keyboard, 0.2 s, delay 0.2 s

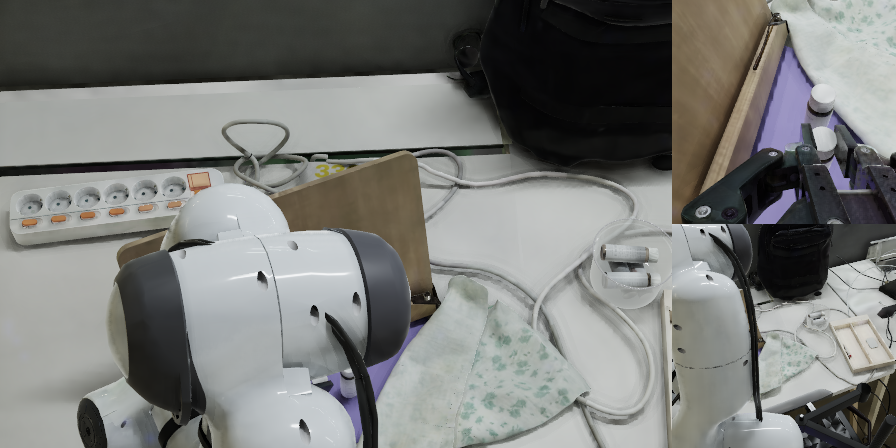R -24 1286 610, 68 58 44, 55 -1 -84, 21. Camera 1365, 0 83 55, 100 0 0

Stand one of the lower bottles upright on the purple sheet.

> d1 x16
